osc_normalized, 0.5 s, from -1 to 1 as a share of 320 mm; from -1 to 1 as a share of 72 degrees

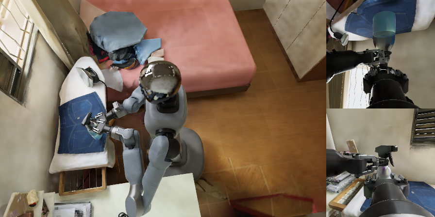R 469 2 280, 90 37 -22, 38 -92 0, 49. L 460 1 339, 91 -39 -16, 39 92 -2, 32. Camera 19 468 1469, -1 -44 -90, -100 2 0

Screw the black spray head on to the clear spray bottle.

[-0.004, 0.005, -0.002, -0.001, 0.001, 0.274, 0.87, 0.001, 0.002, 0.000, 0.005, -0.004, -0.276, 1.00]
